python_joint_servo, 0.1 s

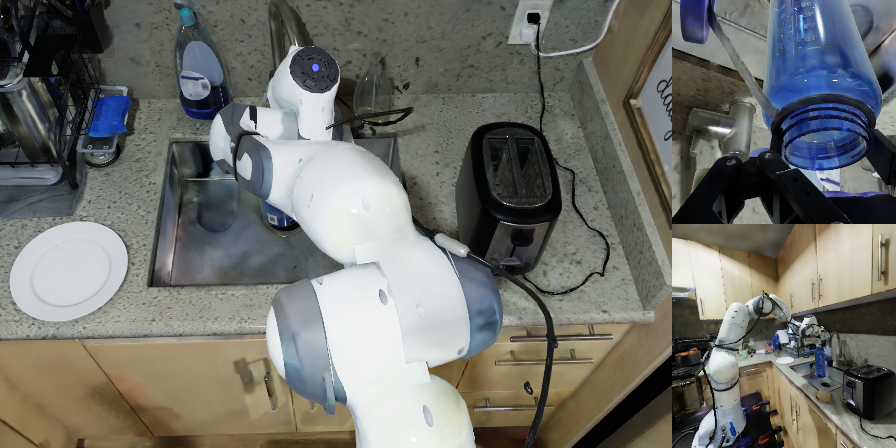R joints 10 22 3 -103 15 156 -29, 753 169 213, 48 23 -84, -44 90 0, 60. Camera -66 94 1096, 56 -3 -83, -5 -100 0
arm.servo_j([0.169, 0.389, 0.044, -1.793, 0.266, 2.723, -0.505])
arm.gripper.move(0.060)

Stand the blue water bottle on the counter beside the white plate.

arm.servo_j([0.260, 0.271, 0.013, -1.825, 0.173, 2.652, -0.346])
arm.gripper.move(0.019)
